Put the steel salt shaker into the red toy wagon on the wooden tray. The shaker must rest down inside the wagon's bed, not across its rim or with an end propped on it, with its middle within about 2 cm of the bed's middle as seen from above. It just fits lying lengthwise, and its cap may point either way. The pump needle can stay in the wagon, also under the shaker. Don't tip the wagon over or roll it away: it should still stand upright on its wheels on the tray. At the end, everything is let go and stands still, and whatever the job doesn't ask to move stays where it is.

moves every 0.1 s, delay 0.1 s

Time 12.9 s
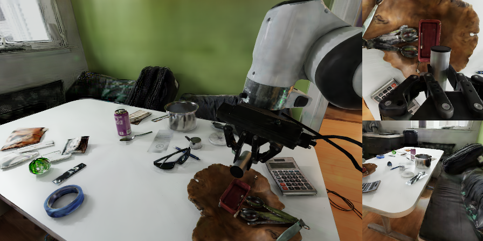C526 R537576342490599508421487560031e622433306

R498503486
R497504486
R497504485
R497504487
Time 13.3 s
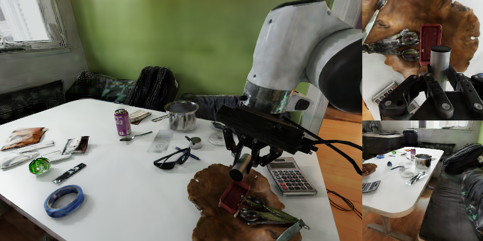C526 R537577339490599509421487560031e621433306

R498502489
R498500492
R499499494
R499499494
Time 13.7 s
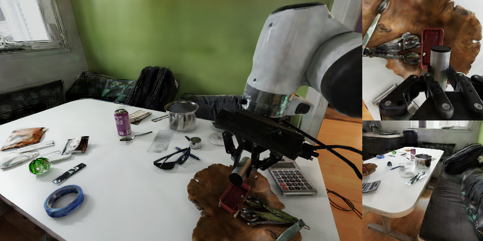C526 R536578338490599508421487560031e621433306

R499499494
R499499494
R500499495
R500499496
R501499498
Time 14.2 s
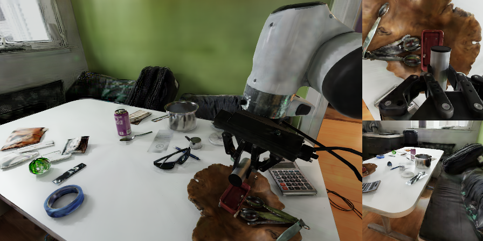C526 R536578337490599508422487562031e620433306

R502499500
R502499501
R502498501
R501498501
R501498501
R501498501
R501498501
R501498501
hold
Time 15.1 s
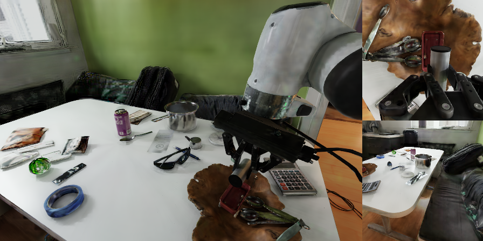C526 R536578336489599508423486562031e621433305

hold
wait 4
R498507495
R496513490
R494522489
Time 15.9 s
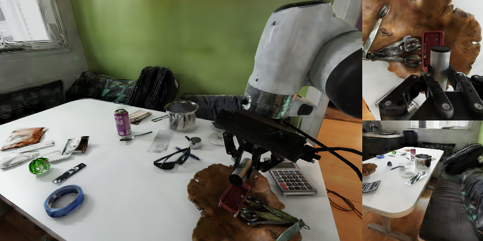C526 R536578336489599509423486562031e621433305

R492527490
R491530493
R491528496
R490525499
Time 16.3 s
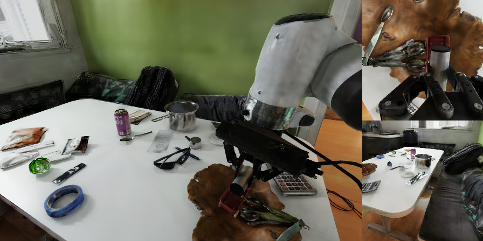C526 R536583333490599509422486561031e618435307

R489521500
R488518501
R488517502
R488514502
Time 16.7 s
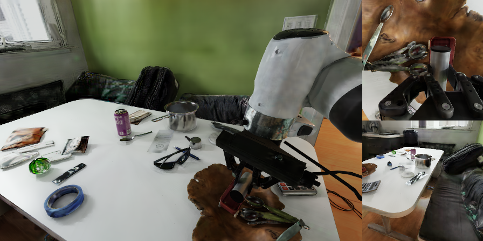C526 R536587333490599509422487562031e614437309

R488514502
R488514502
R489512501
R490510501
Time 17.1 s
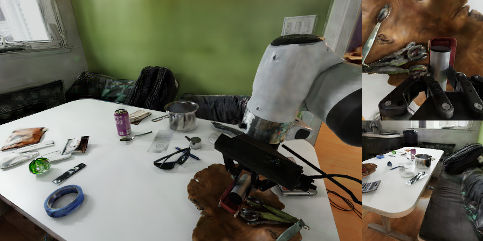C526 R536589333490599509422487562031e612438310

R490509501
R490507501
R490507501
R490507501
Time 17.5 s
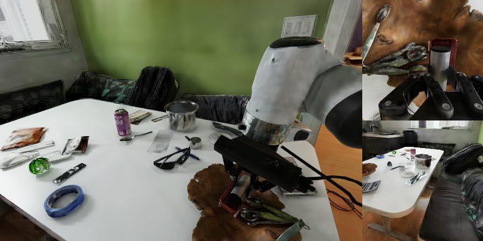C526 R536590333490599509422487562031e611438310

R491507501
R494506500
R497504500
hold
